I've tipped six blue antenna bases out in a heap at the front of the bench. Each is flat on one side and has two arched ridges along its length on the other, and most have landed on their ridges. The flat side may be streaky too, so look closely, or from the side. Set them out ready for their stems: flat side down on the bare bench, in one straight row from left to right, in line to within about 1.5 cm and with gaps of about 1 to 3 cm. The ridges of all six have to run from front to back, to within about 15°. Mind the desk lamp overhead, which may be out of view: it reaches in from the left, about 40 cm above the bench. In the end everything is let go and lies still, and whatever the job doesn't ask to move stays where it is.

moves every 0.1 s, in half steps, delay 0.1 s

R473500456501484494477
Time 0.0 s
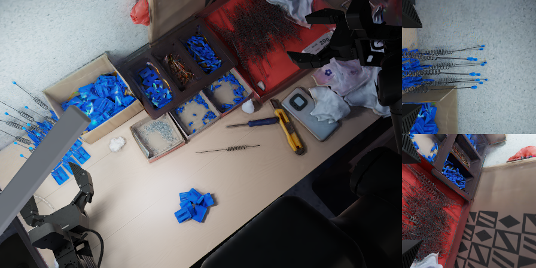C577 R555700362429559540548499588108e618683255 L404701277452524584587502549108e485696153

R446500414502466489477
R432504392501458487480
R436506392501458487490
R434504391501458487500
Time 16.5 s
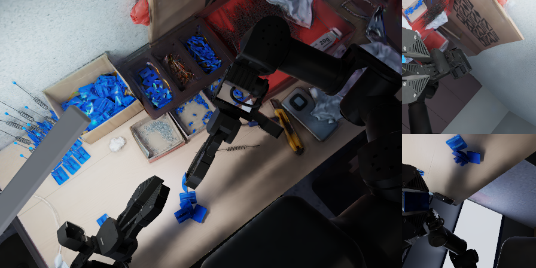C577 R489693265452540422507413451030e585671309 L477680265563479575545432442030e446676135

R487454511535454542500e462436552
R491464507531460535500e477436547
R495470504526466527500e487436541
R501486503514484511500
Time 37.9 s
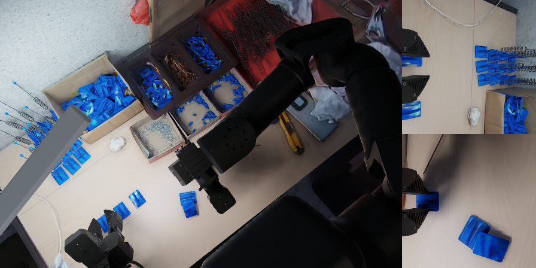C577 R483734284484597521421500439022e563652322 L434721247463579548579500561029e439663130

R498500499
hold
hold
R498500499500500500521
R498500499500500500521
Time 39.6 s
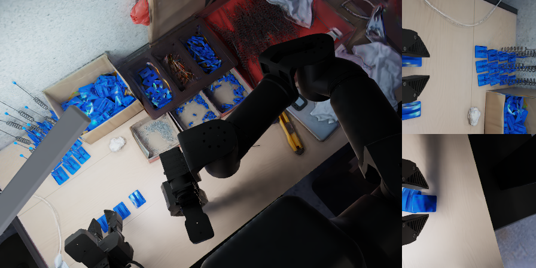C577 R490726251509597478406501465040e556658317 L434721247463579548579500561029e439663130

R499508495e492488505
R500500504
R498498503
hold
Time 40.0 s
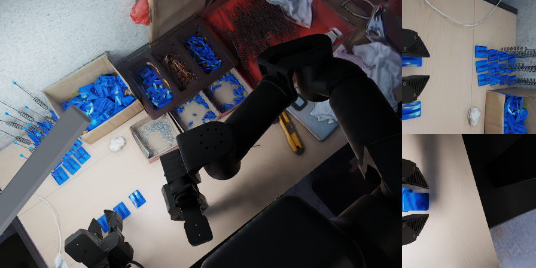C577 R490727249509597476406501467040e555658317 L434721247463579548579500561029e439663130

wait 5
R499514502500502500500
R498530503
R501536503
R503532502
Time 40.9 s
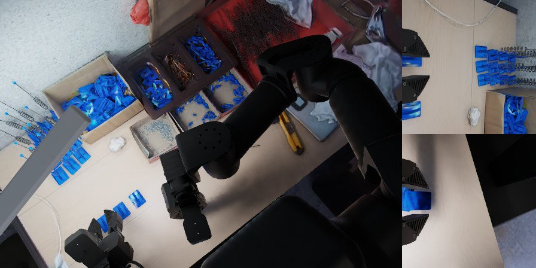C577 R489731250509597476406500467040e555659317 L434721247463579548579500561029e439663130

R503520499
R501512498
R501506498
R501504498
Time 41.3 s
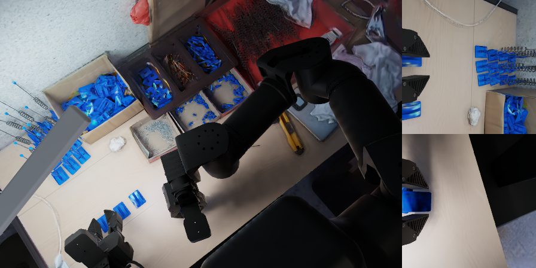C577 R489734251509597476405501467040e556660316 L434721247463579548579500561029e439663129

R501502498
R501502498
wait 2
R501502498500502500485 L520482505520504482500
R501502498500502500485 L539462512539506462500
R501500498500500500488 L539458500542506457500
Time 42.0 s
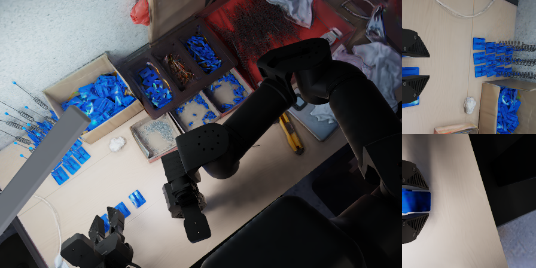C577 R489734250509597476405501468034e556660316 L438718249472576558580485558029e443660125

R500500500500500500495 L538458499543504456500
R500496500 L535460500542504457500
R500492500 L536462503542504457500
R499476502498500503506 L536462503542504457500
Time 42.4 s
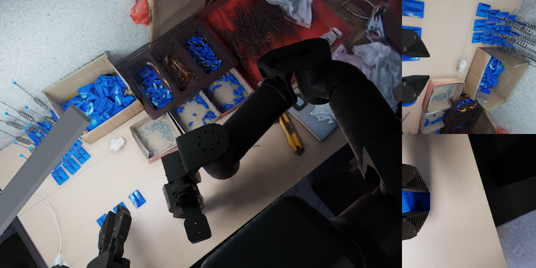C577 R490734250509597476405501468030e556660316 L448707251500557582571442540029e458654114

R495460504496498507500 L537462504543506456500
R488448512487490525500 L538464506543506456500
R485444514481482540500 L540462507544506454500
R488448523478482545500 L542460508544506454500
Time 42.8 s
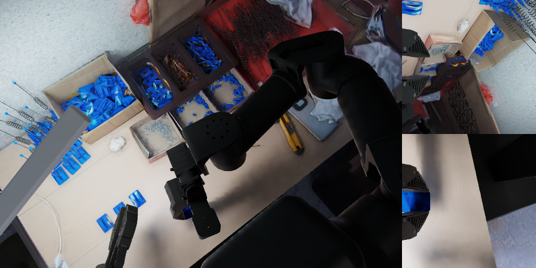C577 R488726250499595469408486462030e563657319 L457697253518524595548413512029e466656113

R488448521476480548500 L541462510543506456500
R490450524476478548500 L544470517536506463500
R486452527476480548500 L545476522527504470500
R485452529476480548500 L538486523515502483500
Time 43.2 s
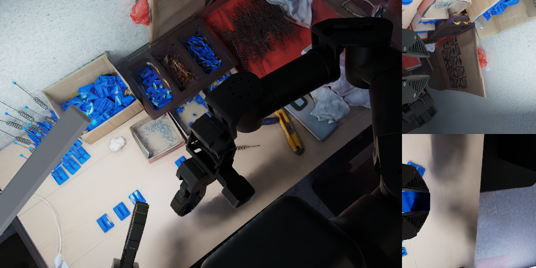C577 R486715252473582449428448454030e579652322 L466689255525489596521404484029e470665117

R488452528476480548500 L527498521506500494500
R486452527476480548500 L513500513
R486454527475480546500e494526490 L504500505
R484452523474478547500e480538486
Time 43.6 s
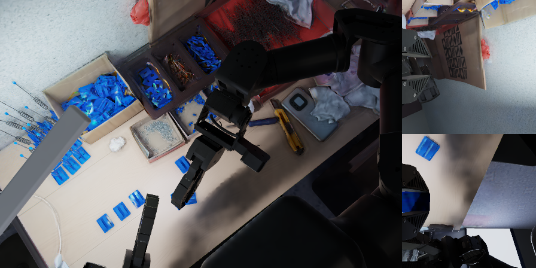C577 R484704256457557430461418458030e584652322 L471688258525483596516404479029e473669119

R482448519473478549500
R482448519475480550500
R481446521476480548500
R485458514480486537500
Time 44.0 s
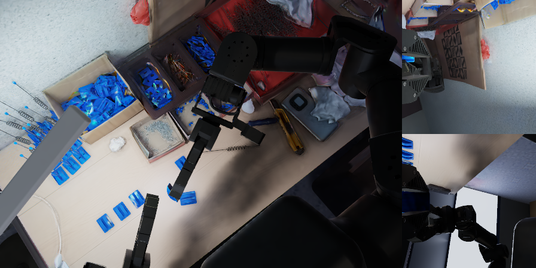C577 R481694259456526414499404471030e579659319 L471688258525483596516404479029e473669119

R487468511486490527500
R492486505493494512500
R492492502
R496496502
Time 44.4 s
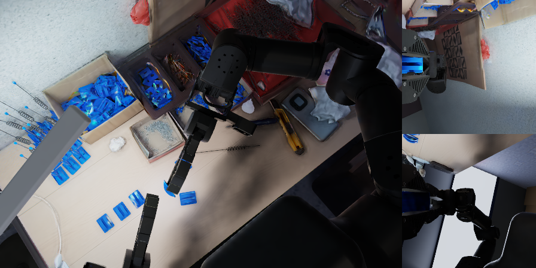C577 R480689261459512410515403480030e574662317 L471688258524483596516404479029e473669119

R497496501
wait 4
L510502506494502506500
L522504511489504510500
L523496512493504508500
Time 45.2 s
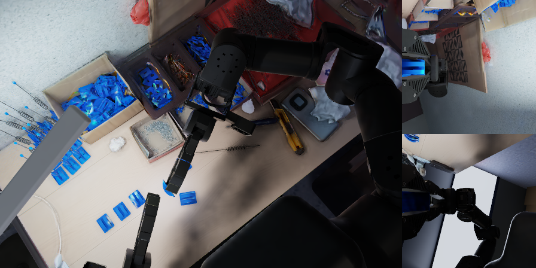C577 R480689261459512410516403480030e574662317 L472689259525487596519403482029e473670119

L520498510
L514498508
L510496506
L505496503
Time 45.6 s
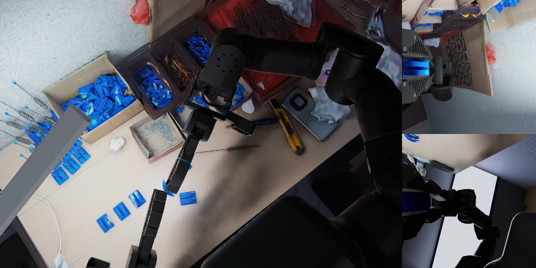C577 R480689261459512410516403480030e574662317 L475689261527490596521403484029e473670120

L503496502
hold
hold
hold
L501498498500500500482
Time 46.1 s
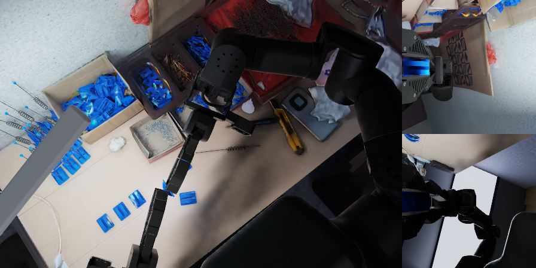C577 R480689261459512410516403480030e574662317 L475689262527490596521403484029e473670120

L500498500500500500482
L500500500500500500486
L500500500500500500490
L500500500500500500490
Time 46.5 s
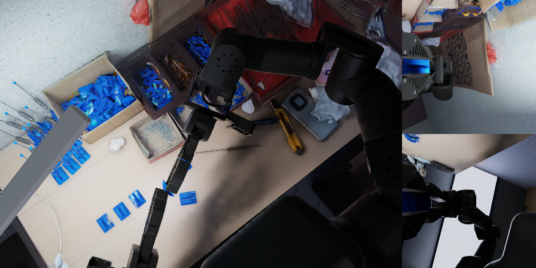C577 R479689261459512410516403480030e574662317 L476689262527490596521403484022e473670120

L500500500500500500490
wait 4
R502500501500500500514
R503500502500500500512
R513504510503500499509 L493504496498500503490
R523510516505500499500 L486506492495500504490
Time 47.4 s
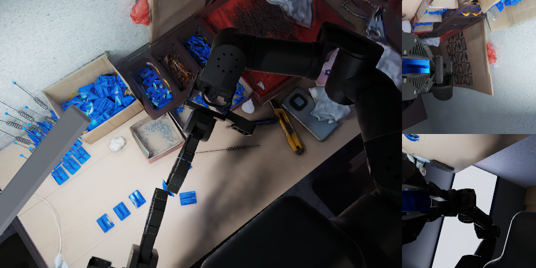C577 R480689261459512409516403480040e574661318 L475689261527490596521404484022e473670120

R529524517522496494500 L482522494483496518490
R530538516538494490500e513454524 L481536500470494531490
R530544513551490488500e504444528 L483542506463492539490
R532552512558488485500 L484546511457492544490
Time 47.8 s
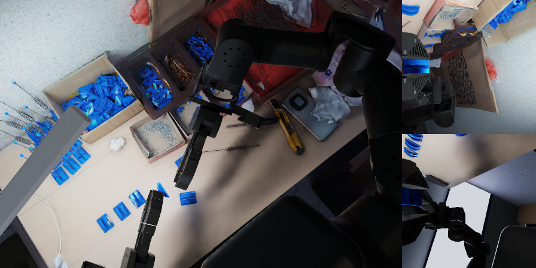C577 R485694264463531412512408462041e577656320 L471696261523511597537407502022e471667118

R532550509559486484500 L487546513457492544490
R532552509560486485500 L489542514459494545490
R531550507559486486500 L493542516458494543490
R533550508558486485500e465440519 L491542518460494544490
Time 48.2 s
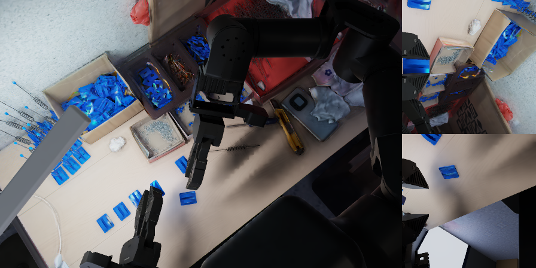C577 R491705267475569432508431428041e573647324 L467708263506549587563431534022e467670121

R531550507556486484500e456438516 L493540519460496544490
R533550511559486484500 L494540522460494544490
R526540506545490487500 L493540524460494544490
R521528503531492491500 L496544523459496541490
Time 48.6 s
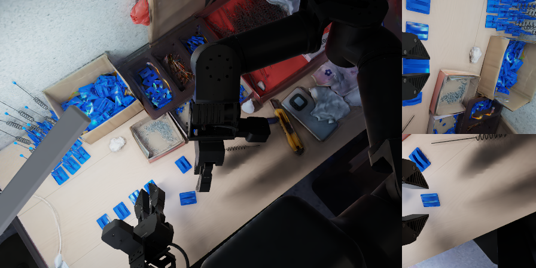C577 R497715268488592463509464407041e565638327 L464719265480573566578471556022e465684136

R511516504515496495500 L497544521469498533490
R505506499 L500544519480500523490e537536564
R501504503 L502544508489500510490e535516523
R502504504 L505538503
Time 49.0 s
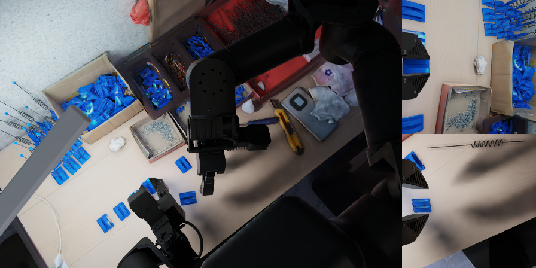C577 R498717268492596472511473404041e561635327 L462728268463578550579499561022e469695153

R503502502 L502526497
R503502502 L502516497
L501508498e514502499
L501504498e514502499
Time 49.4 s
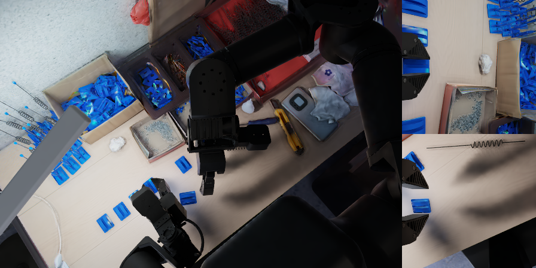C577 R499717268492596472511473404041e561635327 L462732268462578549579500561022e471695153

L502504497
L502504497
L502504497
L501504498
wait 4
L501500498500500500514
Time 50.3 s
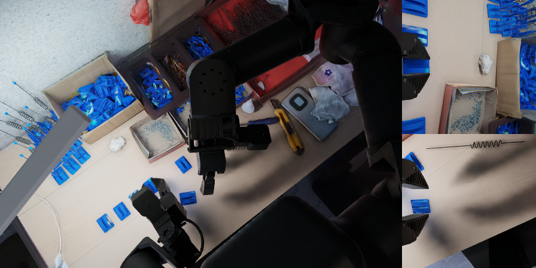C577 R499718269492596472511473404041e561635327 L462732268462578549579499561022e472695153

L501498498500500500509
R495504497504498500500 L498484499500500500506
R491506492507498500500 L496468502e521506512
R470514468519496495500 L473454491e513502498
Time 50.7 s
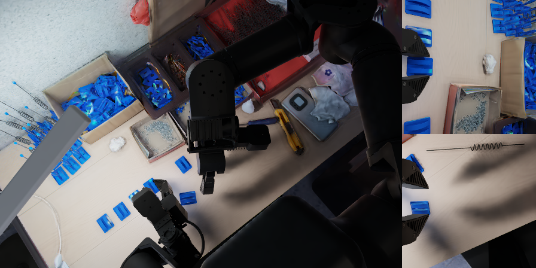C577 R498718269492596474511475404041e558635326 L463732267463580548580500560030e472695152

R455524455533494492500 L454454472
R455532447534490490500 L424456452
R459538455529490490500 L414460442
R474532473517494494500 L425468451e477472453
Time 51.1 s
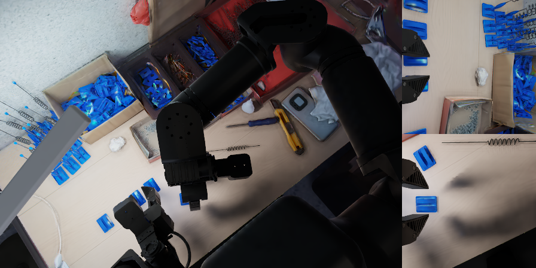C577 R490723261498600495514495401041e540634320 L454725260465580549580499560030e471693148

R489526487505498499500e478526482 L444474465e489478468
R497514498e500522496 L473484484
R501506491 L486490496
R498500496 L498492503
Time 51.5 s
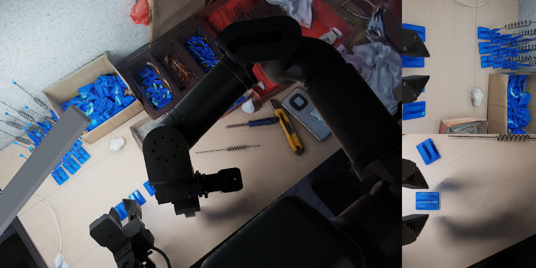C577 R488728259500600500516500401041e533636316 L445722253463579548580500561030e467689141

L498492503
L498492503
L498494503
L499496502
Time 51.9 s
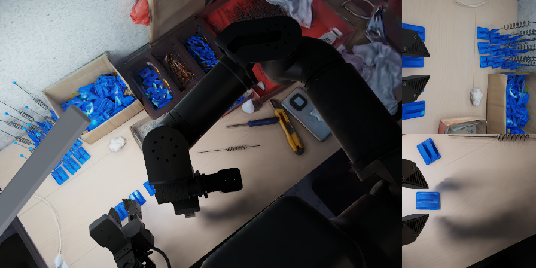C577 R488728259500600500516500401041e533636316 L445722254463579549579500561030e467689141

hold
hold
hold
hold
R497516501500502500490
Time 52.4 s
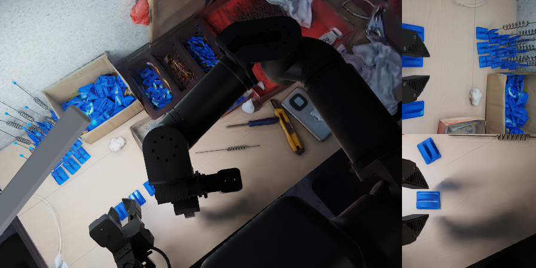C577 R488728259500600500516500401041e533637316 L445721254463579549579500561030e467689141

R496534502500502500490
R499538502500502500492
R503532499
R503522499
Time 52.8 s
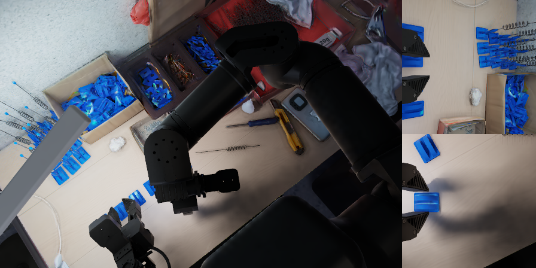C577 R487733259499600500514500401032e533640315 L445721254463579549579500561030e467689141

R503514499e503522495
R503506499e502518497
R502502497
hold
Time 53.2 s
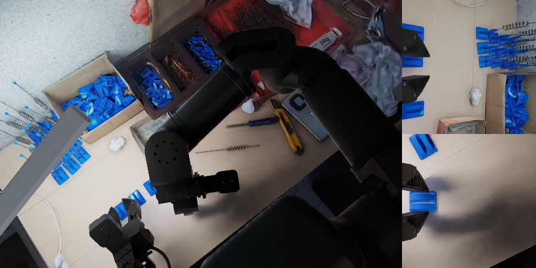C577 R487735259500600500514500401032e533643314 L445721254463579549579500561030e467689141

hold
hold
R502500501501500498481
R502500501501500498481
R500500500500500500485
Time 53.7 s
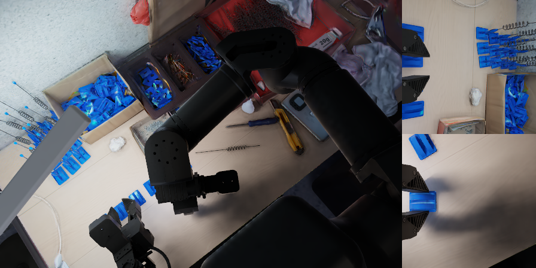C577 R487735259500600500514500401026e533643314 L445721254463579549579500561030e467689141

R500502500500500500491
R500502500500500500491
R500502500500500500491
R500492500
R500482500
R494470506500510500490
R488464512502520501490
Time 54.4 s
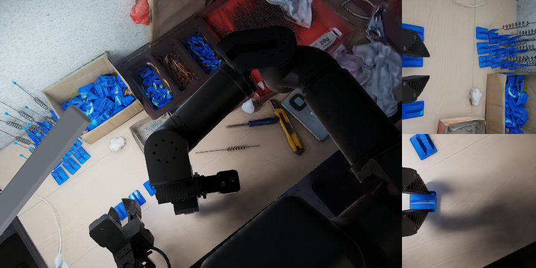C577 R487733259500600500513500401023e534642315 L445721254463579549579500561030e467689141

R478474522502538501490
R472486528499552502490
R471494534500560500490e543526514
R473496530500562500490e541532510
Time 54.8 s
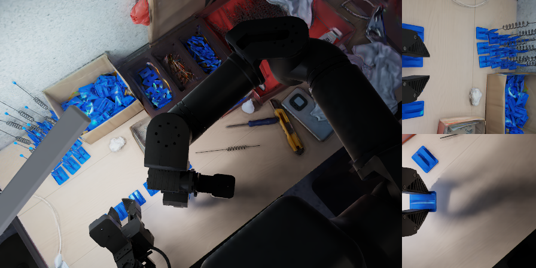C577 R483729264499600501483501401023e538641318 L445721254463579549579500561030e467689141

R473498526497564501490
R472496528497562501490
R472496528497560501490
R473498526498558499490
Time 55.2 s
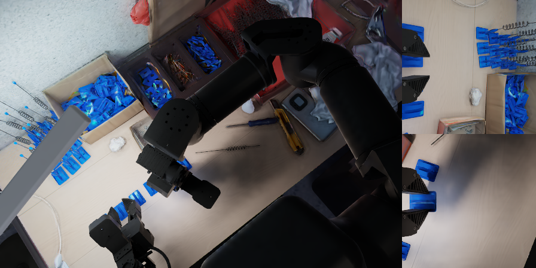C577 R476729271499600501441500419023e545646319 L445721254463579549579500561030e467689141

R483512518498544499490
R489522510497528501490
R496528502498514499490
R499528502
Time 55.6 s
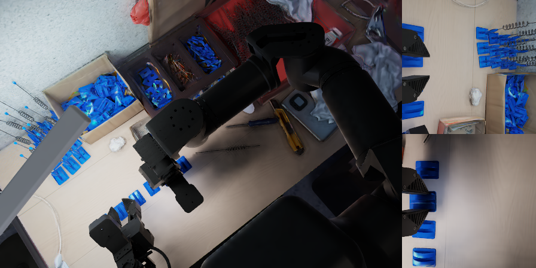C577 R473732274499600500421500438023e547650319 L445721254463579549579500561030e467689141

R501520498
R502514497
R500506496
R502502497
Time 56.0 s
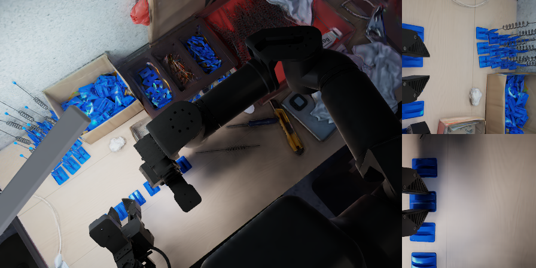C577 R472735275499600500420500440023e547651318 L445721254463579549579500561030e467689141

hold
hold
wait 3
R501498498500500500514 L500500453
R501498498500500500508 L497500407
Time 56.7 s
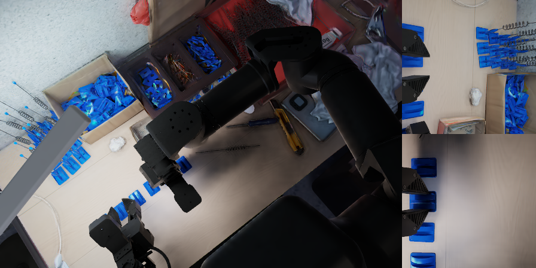C577 R473735275500600500420500439024e547651318 L445721253463578550579499561030e468686138

R500486500500500500505 L499504381
R501474503 L500504379
R519464516 L503506402
R535460528 L505508426
